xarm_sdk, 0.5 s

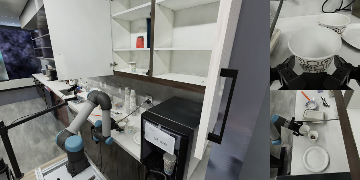R 539 124 62, 85 -22 -47, -26 -97 0, 85. Camera -248 -848 890, 69 66 -29, 69 -72 0
arm.set_servo_cartesian([539.0, 124.1, 62.5, -179.5, -61.9, -15.3])
arm.set_gripper_position(848)

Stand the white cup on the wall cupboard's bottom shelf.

arm.set_servo_cartesian([540.6, 122.8, 72.6, -179.4, -61.9, -15.4])
arm.set_gripper_position(760)
